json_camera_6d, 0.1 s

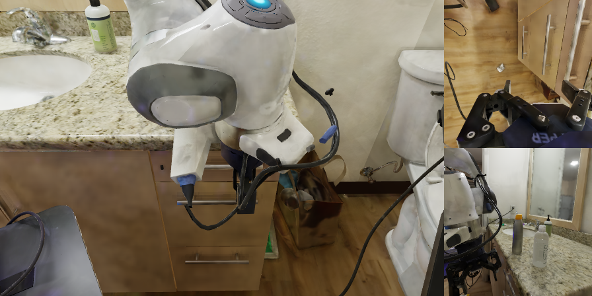R 34 71 557, 0 59 81, -2 -81 59, 88. Camera 386, 0 -76 -65
{"arm": {"position": [0.034, 0.071, 0.557], "rotation": [-1.000, 0.014, -0.016, -0.021, -0.806, 0.592], "gripper": 0.088}}

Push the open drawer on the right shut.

{"arm": {"position": [0.021, 0.065, 0.538], "rotation": [-1.000, 0.003, -0.015, -0.012, -0.800, 0.600], "gripper": 0.088}}
